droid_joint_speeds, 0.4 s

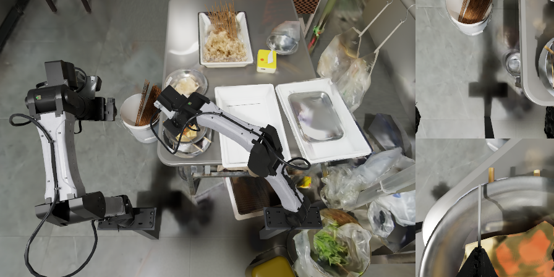R joints 55 130 127 -60 2 4, 316 136 144, 28 34 -90, 77 -64 -1, 1. L joints 11 76 99 -85 7 10, 273 348 307, 47 -2 -88, -1 -100 2, 94. Camera -164 10 952, 47 0 -88, 0 -100 0

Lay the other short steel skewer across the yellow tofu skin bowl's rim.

[0.00, 0.01, 0.01, 0.00, 0.00, 0.00, 0.83, 0.00, 0.00, 0.00, 0.00, 0.00, 0.00, 0.00]
